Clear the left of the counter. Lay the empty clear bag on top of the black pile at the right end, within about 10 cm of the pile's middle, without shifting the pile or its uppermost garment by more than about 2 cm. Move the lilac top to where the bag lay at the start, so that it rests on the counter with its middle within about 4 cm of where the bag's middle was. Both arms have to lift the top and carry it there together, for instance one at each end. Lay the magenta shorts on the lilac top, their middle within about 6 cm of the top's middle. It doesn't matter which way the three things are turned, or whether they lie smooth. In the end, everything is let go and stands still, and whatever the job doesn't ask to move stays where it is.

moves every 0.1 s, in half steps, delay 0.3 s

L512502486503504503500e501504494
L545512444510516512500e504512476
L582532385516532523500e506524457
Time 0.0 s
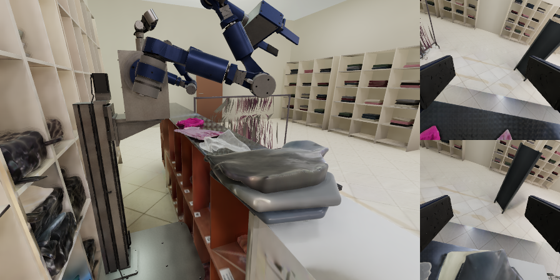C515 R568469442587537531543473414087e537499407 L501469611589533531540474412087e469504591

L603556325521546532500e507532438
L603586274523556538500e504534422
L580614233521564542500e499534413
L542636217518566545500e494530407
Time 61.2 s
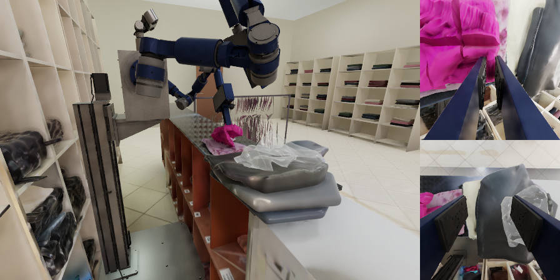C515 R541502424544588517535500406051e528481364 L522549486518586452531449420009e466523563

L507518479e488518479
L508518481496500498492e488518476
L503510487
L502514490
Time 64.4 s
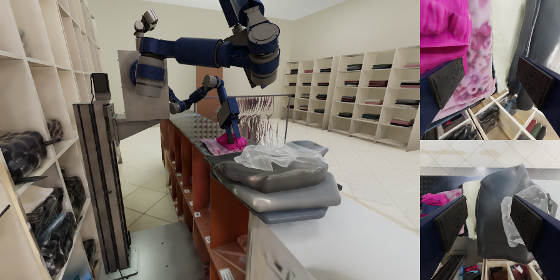C515 R541502424544588517535500406051e528481364 L528562468521579442528438426064e458532550

hold
hold
hold
hold
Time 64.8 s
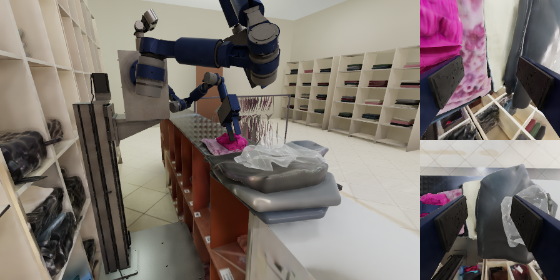C515 R541502424544588517535500406051e528481364 L529559468521579442527438426064e459530548

hold
L498488510e502500506
L496460537498496504500e512494524
L492428570495496507500e521486545
L485400597497498505500e526478561
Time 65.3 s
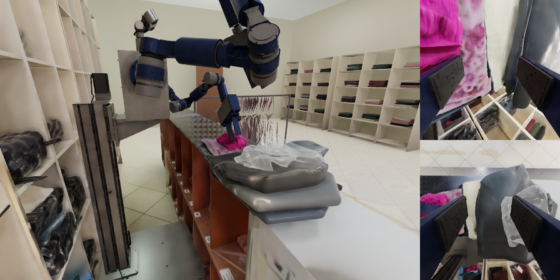C515 R541502424544588517535500406051e528481364 L529559468521579442527438426064e460529550

L474380611e529468571
L462378618500500497500e526462574
L456392615505502493500e521464571
L460414591505502491500e515464554
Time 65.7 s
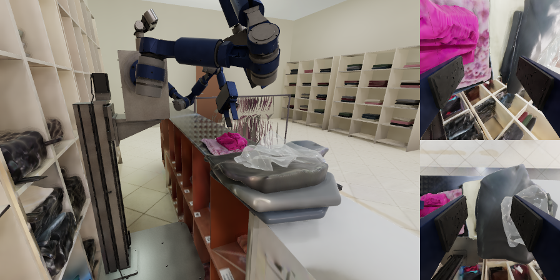C515 R541502424544588517535500406051e528481364 L525542484519578440532438428064e463526559

L475452558503502495500e508478532
L492482522e504490512
L500496503
hold
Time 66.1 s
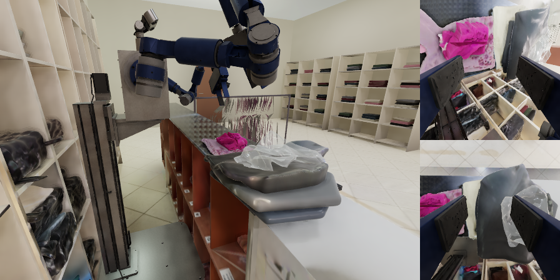C515 R541502424544588517535500406051e528481364 L517521505522578442528438427064e468519571

hold
hold
hold
hold
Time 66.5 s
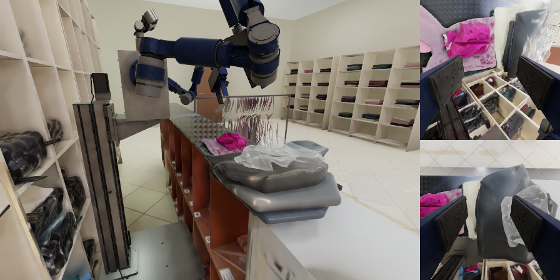C515 R541502424544588517535500406051e528481364 L517520507521579442528438427064e468518573

hold
hold
hold
hold
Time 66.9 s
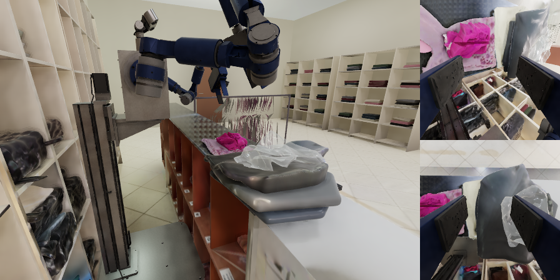C515 R541502424544588517535500406051e528481364 L517520507521579442528438427064e468518573

hold
hold
hold
hold
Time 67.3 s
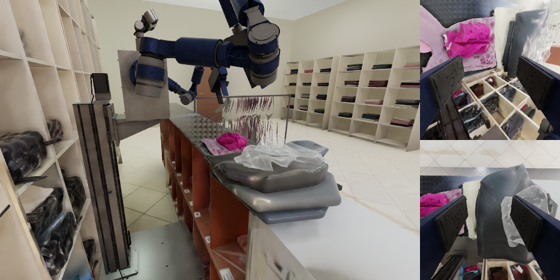C515 R541502424544588517535500406051e528481364 L517520507521579442528438427064e468518573

done
